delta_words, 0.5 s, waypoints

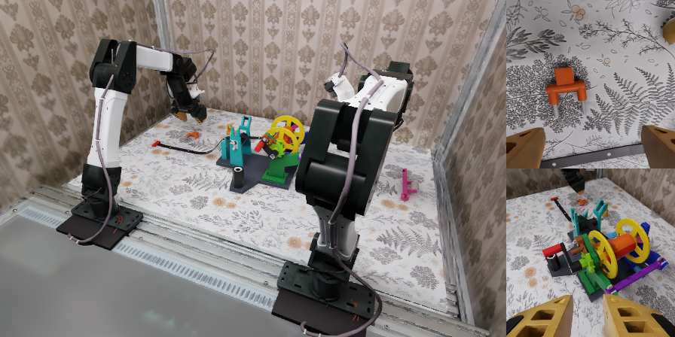R 162 327 659, -58 45 68, 76 -1 65, 21. L -232 508 1041, 18 96 22, 88 -6 -47, 71. Camera 598, 0 58 82, 100 0 0

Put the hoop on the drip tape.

R right 0 tipaway 0 open 1 L left 16 down 21 away 19 ccw 5 tipleft 4 open 1
